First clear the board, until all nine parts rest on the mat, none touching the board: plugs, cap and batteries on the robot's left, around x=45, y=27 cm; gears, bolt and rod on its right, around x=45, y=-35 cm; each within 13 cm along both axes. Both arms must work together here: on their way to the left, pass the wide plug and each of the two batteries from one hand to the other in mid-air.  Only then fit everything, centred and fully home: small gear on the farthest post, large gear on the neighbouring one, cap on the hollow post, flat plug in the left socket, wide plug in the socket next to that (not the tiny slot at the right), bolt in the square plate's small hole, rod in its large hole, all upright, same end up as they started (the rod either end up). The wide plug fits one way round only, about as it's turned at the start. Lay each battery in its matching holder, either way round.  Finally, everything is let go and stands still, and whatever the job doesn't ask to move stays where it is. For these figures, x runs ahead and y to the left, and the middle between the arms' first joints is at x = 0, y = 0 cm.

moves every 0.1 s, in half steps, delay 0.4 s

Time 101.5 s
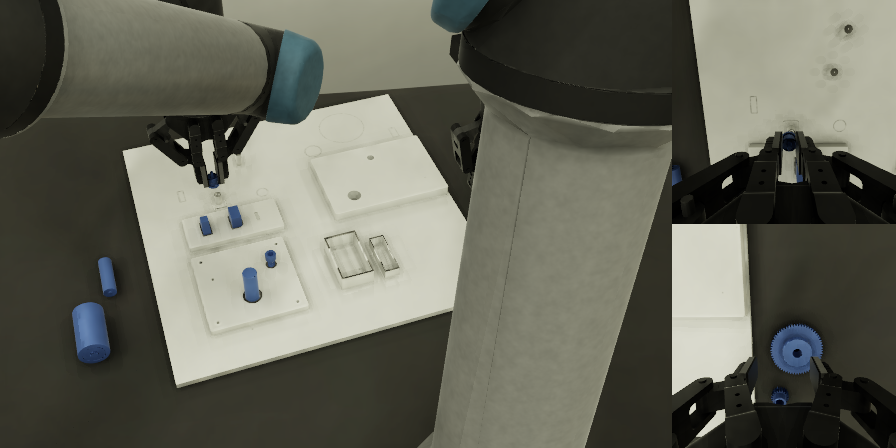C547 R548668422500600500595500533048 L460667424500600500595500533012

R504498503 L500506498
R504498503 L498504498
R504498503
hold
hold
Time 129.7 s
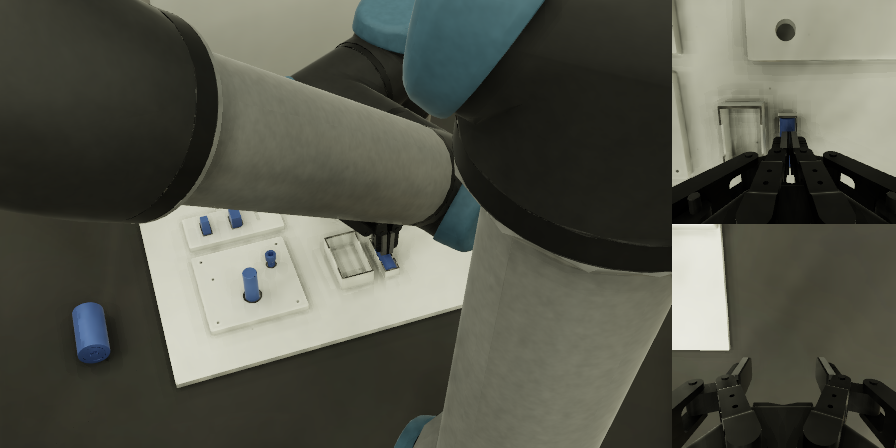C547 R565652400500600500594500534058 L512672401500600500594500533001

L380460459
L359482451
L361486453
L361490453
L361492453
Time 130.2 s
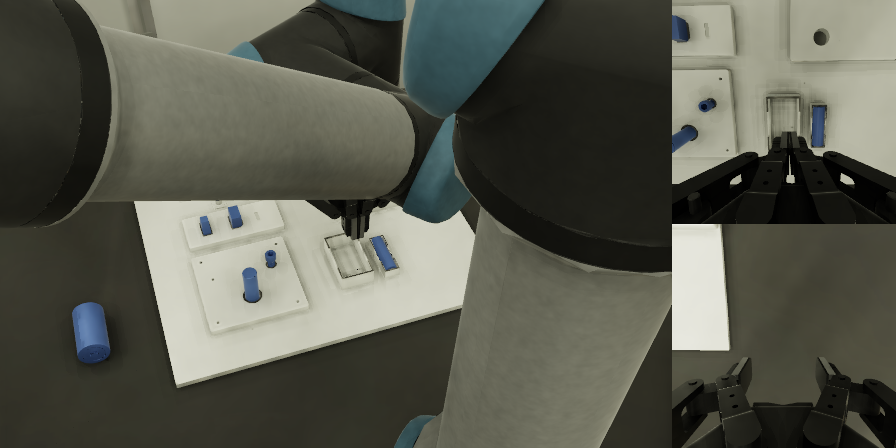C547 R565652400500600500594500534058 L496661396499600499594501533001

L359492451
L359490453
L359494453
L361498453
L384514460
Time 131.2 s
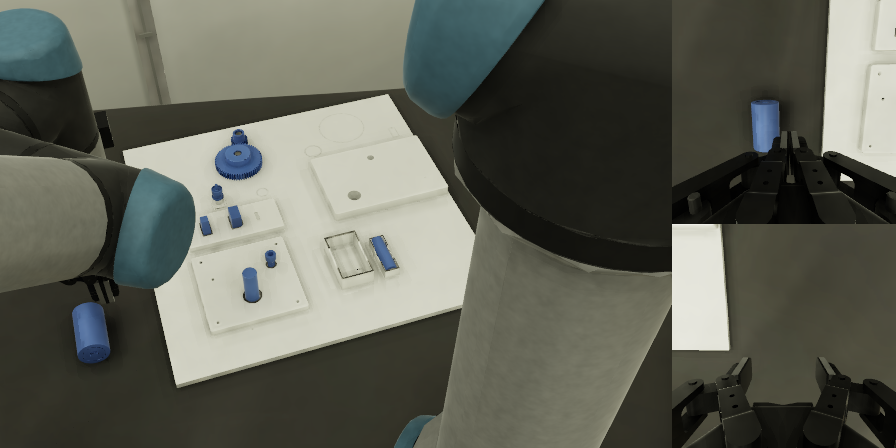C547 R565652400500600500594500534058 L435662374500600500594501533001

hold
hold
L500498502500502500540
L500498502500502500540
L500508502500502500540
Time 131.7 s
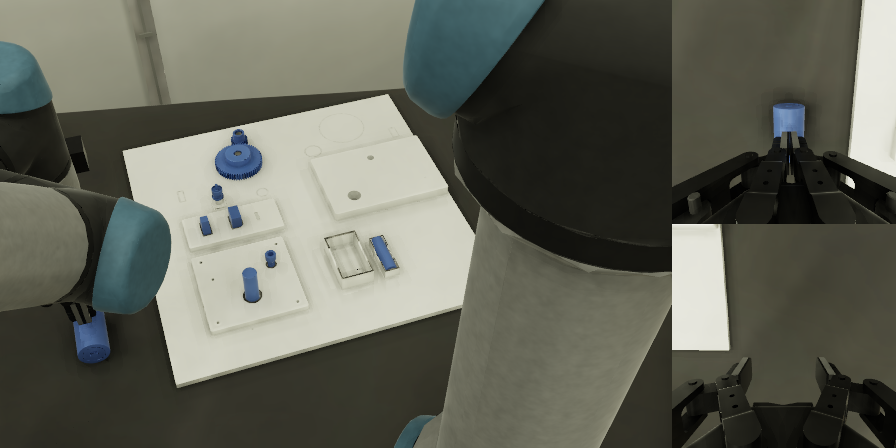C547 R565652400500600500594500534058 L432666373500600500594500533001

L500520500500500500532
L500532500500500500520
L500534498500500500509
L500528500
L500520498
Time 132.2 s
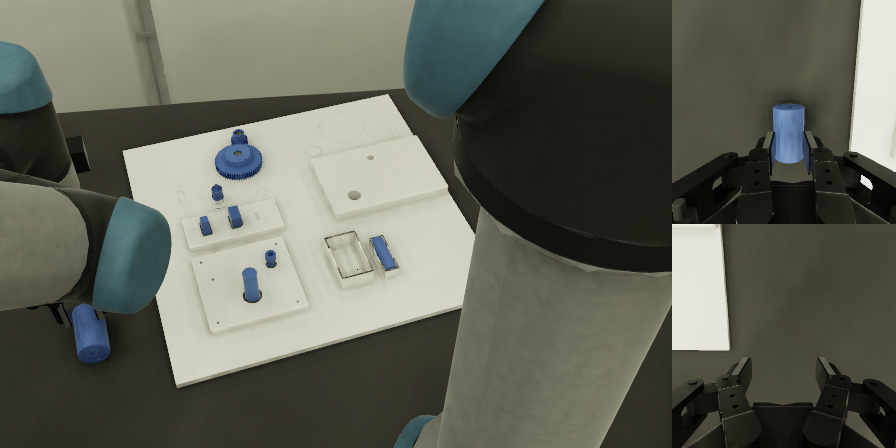C547 R565652400500600500594500534058 L432667373500600500595500532037

L500512498
L500510498
L500506498
L500504498
hold
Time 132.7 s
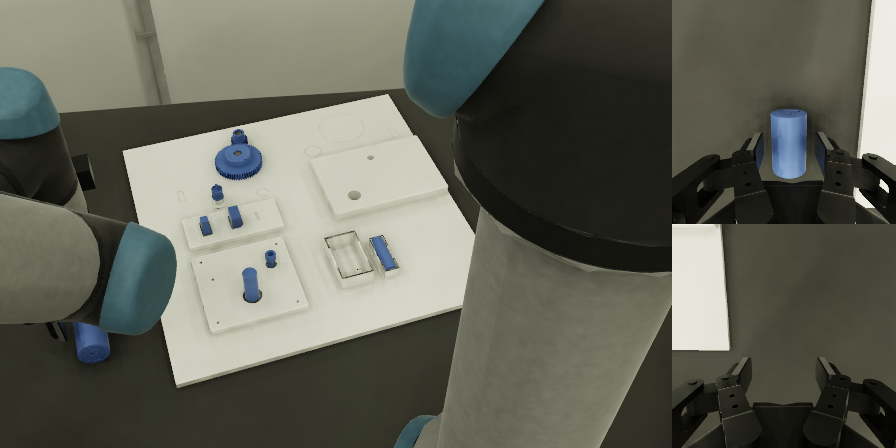C547 R565652400500600500594500534058 L432673373500600500595500532046

hold
hold
L500500500500500500460
L500498500500500500460
L500498500500500500460
L500496500500500500469
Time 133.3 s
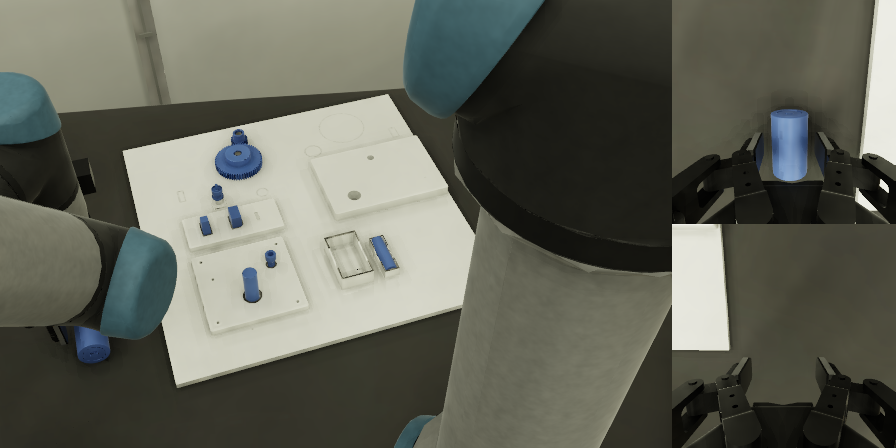C547 R565652400500600500594500534058 L432674373500600500595500532046

L502494500500500500469
L502494500500500500469
L502482502
L501472504
L516434510
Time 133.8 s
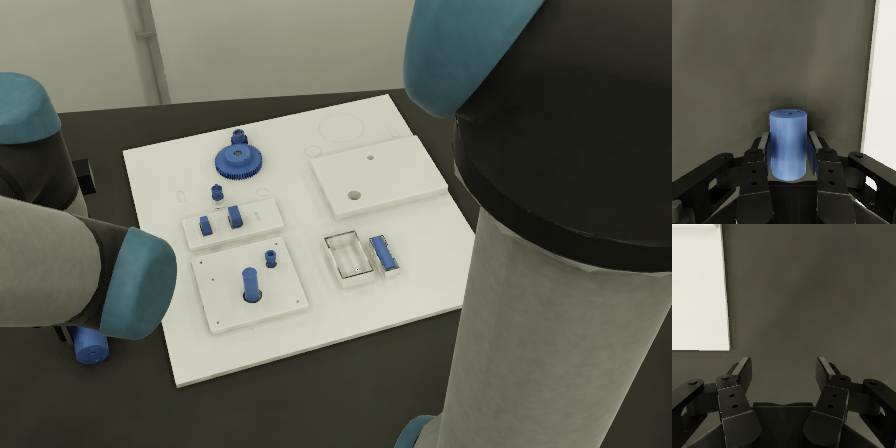C547 R565652400500600500594500534058 L432673372500600500595501532031

L532408515
L577408532
L609432545
L636464555
L638480555
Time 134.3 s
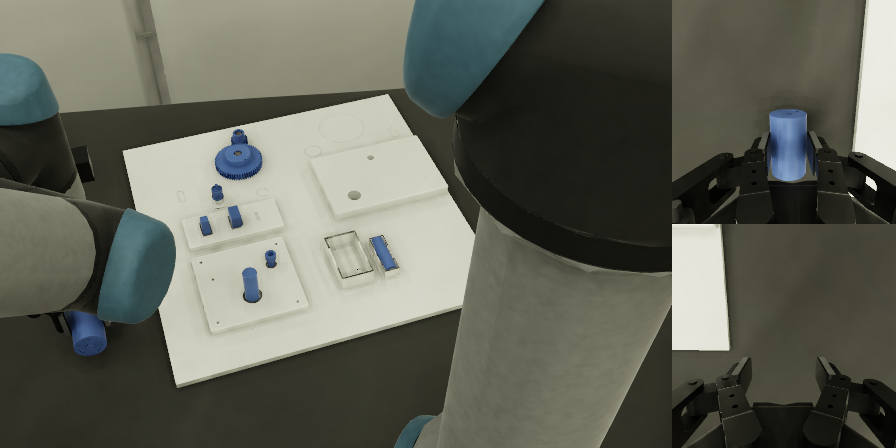C547 R565652400500600500594500534058 L434664373499600499595501532031

L642492556
L642492556
L642494554
L640494553
L638506553
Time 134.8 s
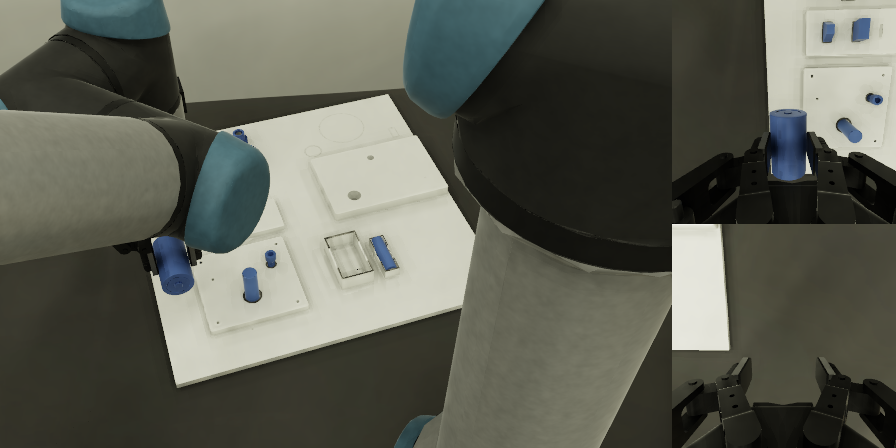C547 R565652400500600500594500534058 L462655384500600500595501532031

L634516552
L597544536
L559562520
L521558506
L509540504
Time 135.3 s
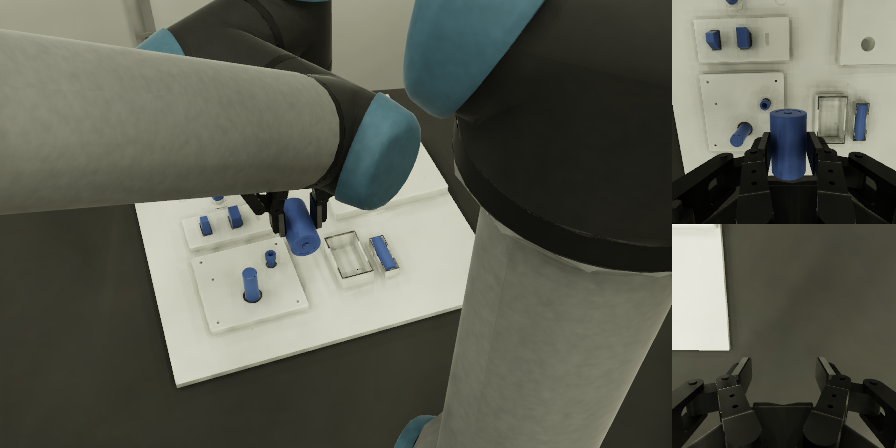C547 R565652400500600500594500534058 L494656396500600500595500532031

L502518500
L500508500
hold
hold
hold
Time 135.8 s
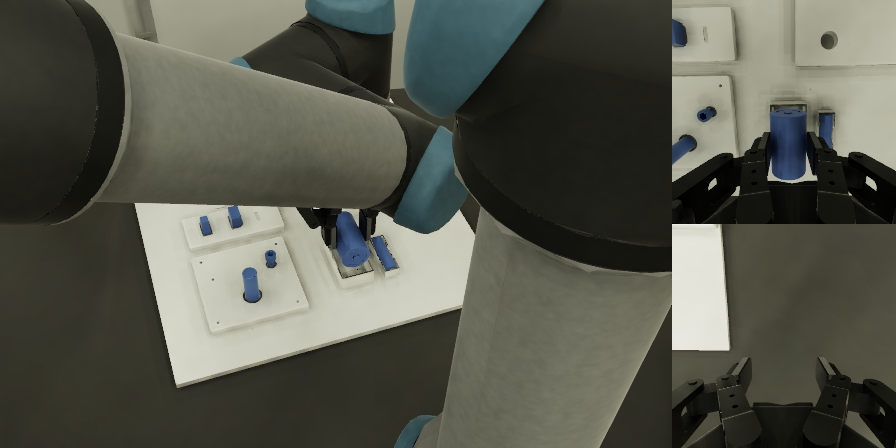C547 R565652400500600500594500534058 L501666399500600500595500532031

L500502498
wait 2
L502506500
L502510500
L500514500
L500516498
L500518498
L500518500
L500514500
L500512500
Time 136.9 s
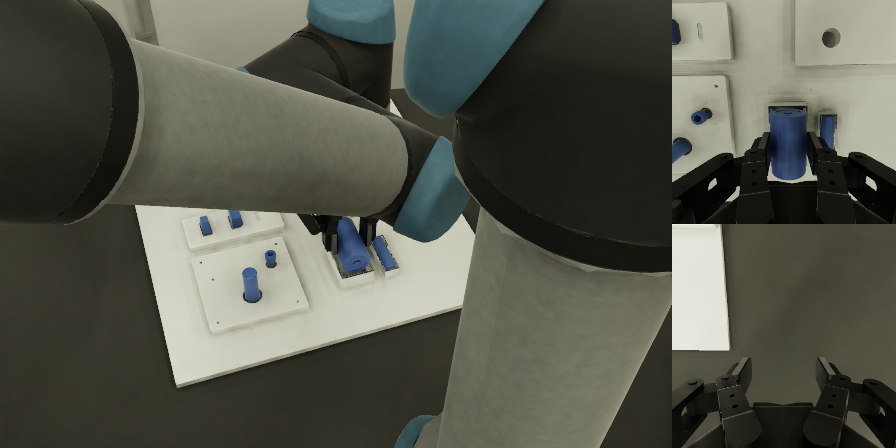C547 R565652400500600500594500534058 L501668399500600500595500532031

L500506500
hold
hold
hold
L500500500500500500514
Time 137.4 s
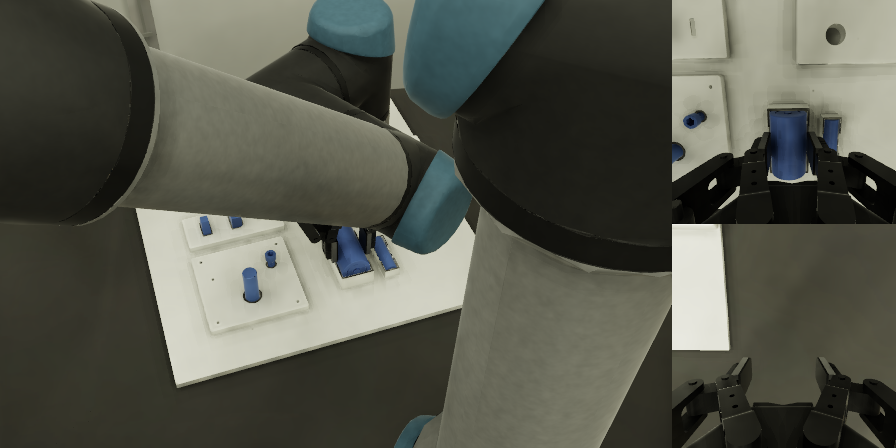C547 R565652400500600500594500534058 L501671399500600500595500532031

L500500500500500500513
L500484500500500500513
L500470500500500500508
L487438495
L473416490
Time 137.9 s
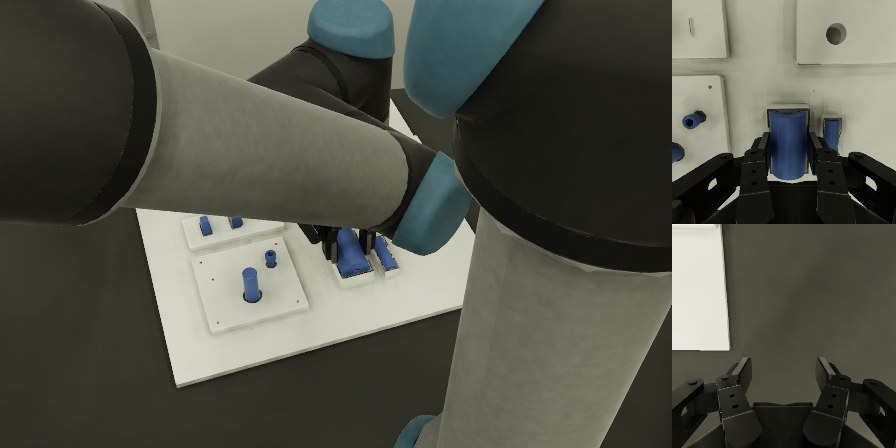C547 R565652400500600500594500534058 L501671399500600500595500532033

L428418475
L391438463
L363462453
L361472453
L359480451
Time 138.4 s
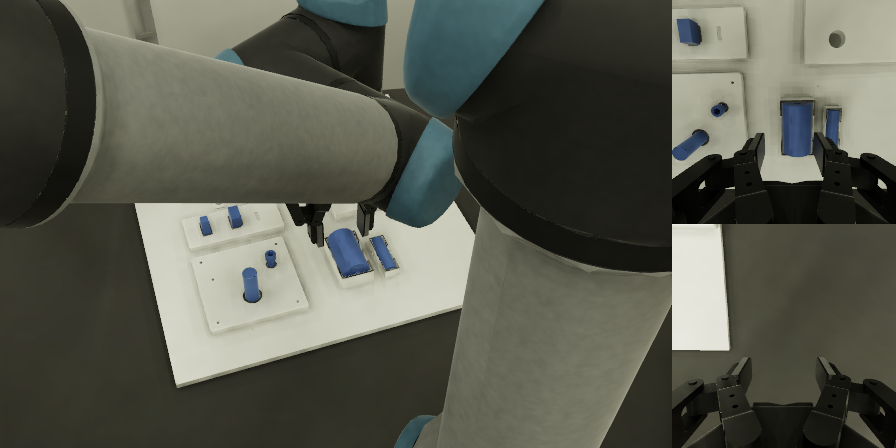C547 R565652400500600500594500534058 L496659397499600499595501532044

L359480451
L359480451
L359482451
L359482451
L359482449
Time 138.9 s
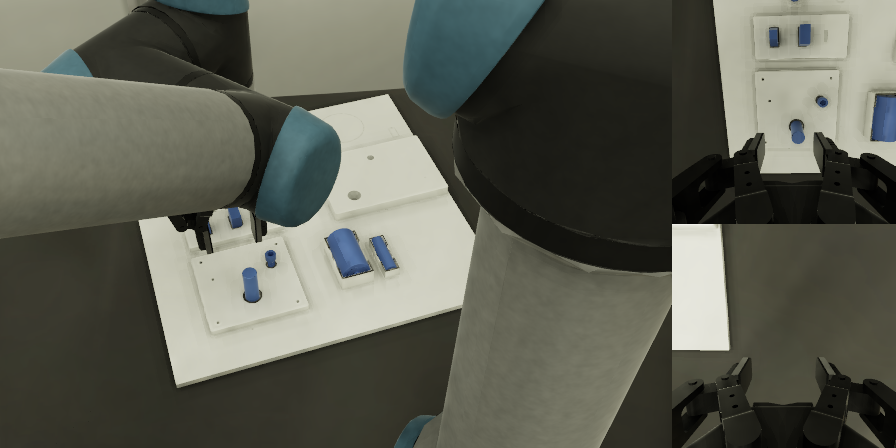C547 R565652400500600500594500534058 L464653385499600499595501532044

L358482448
L358482448
L358482448
L359482449
L359486449
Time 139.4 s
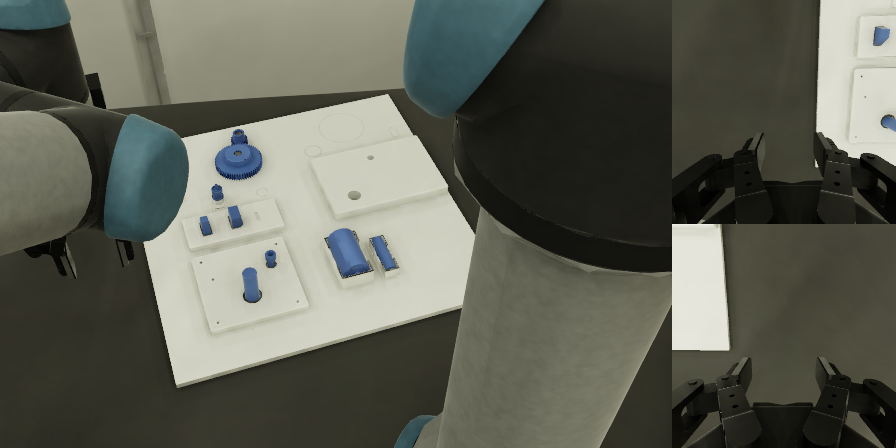C547 R565652400500600500594500534058 L432650374500600500595501532044

L359488449
L381508455
L403524464
L447532479
L473528490
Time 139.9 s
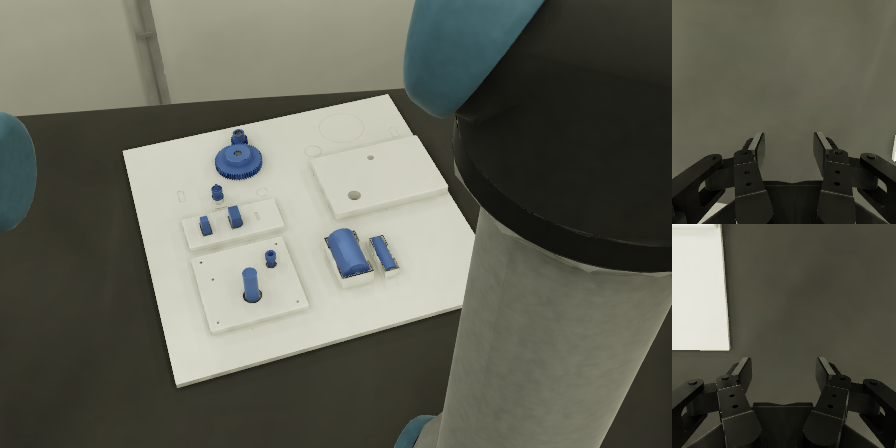C547 R565652400500600500594500534058 L403647364500600500595500532044

L495516497
L496506499
hold
hold
hold
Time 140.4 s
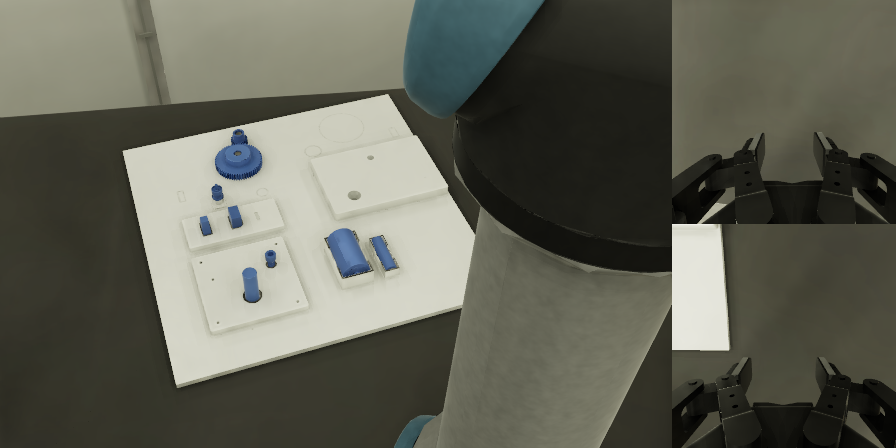C547 R565652400500600500594500534058 L387652358500600500595500532044

hold
hold
hold
hold
hold
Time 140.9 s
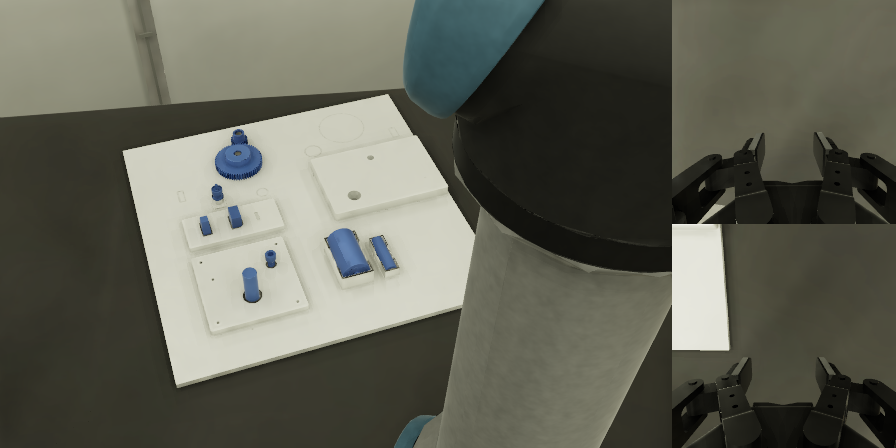C547 R565652400500600500594500534058 L387652358500600500595500532044

hold
hold
hold
hold
hold
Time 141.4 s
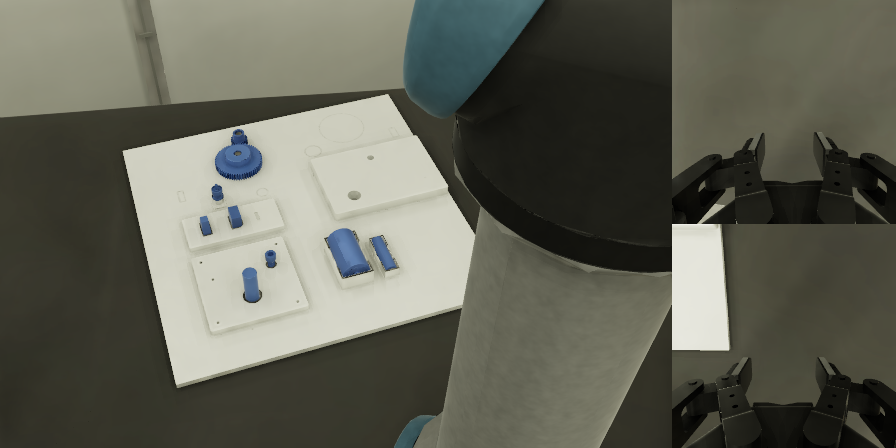C547 R565652400500600500594500534058 L387652358500600500595500532044

done
